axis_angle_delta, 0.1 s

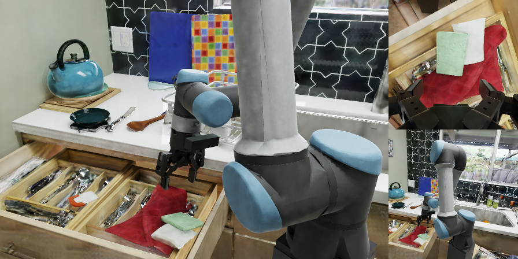R 398 45 213, 0 18 -98, 2 98 18, 85. Camera -221 538 749, 68 -60 -43, -66 -75 0

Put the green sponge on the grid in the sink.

position: 0.1 0.8 -4.5; rotation: 0.24 0.82 -0.52 2.8; gripper: 8.5
